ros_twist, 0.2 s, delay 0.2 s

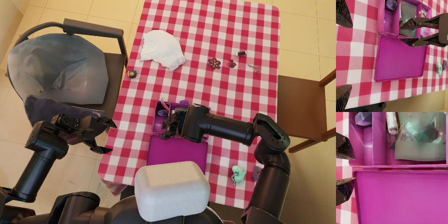R 395 48 89, 1 38 -93, -100 3 0, 31. L 319 242 164, 0 -71 -71, -100 0 0, 92. Camera 72 6 1233, 35 2 -94, 10 -99 2

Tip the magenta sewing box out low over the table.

right_twist: {linear: {x: 0.008, y: 0.011, z: -0.104}, angular: {x: 0.00, y: 0.00, z: 0.00}}
right_gripper: {position: 0.029}
left_twist: {linear: {x: 0.000, y: 0.000, z: 0.000}, angular: {x: 0.00, y: 0.00, z: 0.00}}
left_gripper: {position: 0.092}
